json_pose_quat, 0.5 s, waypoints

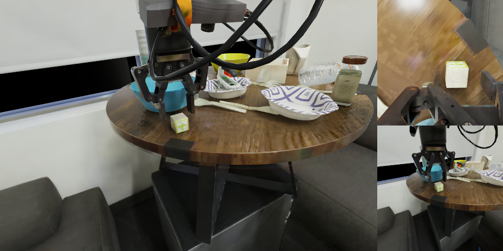R 466 330 42, -4 1 -100, 15 99 0, 56. Camera 174 497 187, 74 -48 -47, -57 -82 -6
{"arm": {"position": [0.466, 0.330, 0.042], "rotation": [0.019, -0.075, -0.997, -0.004], "gripper": 0.056}}

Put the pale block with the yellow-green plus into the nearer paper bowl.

{"arm": {"position": [0.468, 0.327, 0.020], "rotation": [-0.001, -0.088, -0.996, 0.001], "gripper": 0.016}}
